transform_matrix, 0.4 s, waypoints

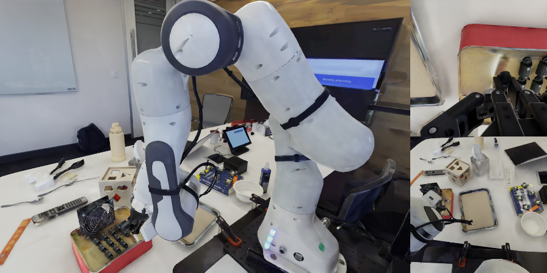R 399 258 109, 39 5 -92, -11 99 1, 14. Camera -131 487 664, 65 -68 -35, -70 -71 6
matrix: -0.915 -0.108 0.390 0.399 -0.095 0.994 0.051 0.258 -0.393 0.010 -0.919 0.109; gripper: 0.014

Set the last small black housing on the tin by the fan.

matrix: -0.905 -0.149 0.399 0.409 -0.135 0.989 0.062 0.267 -0.404 0.002 -0.915 0.084; gripper: 0.000
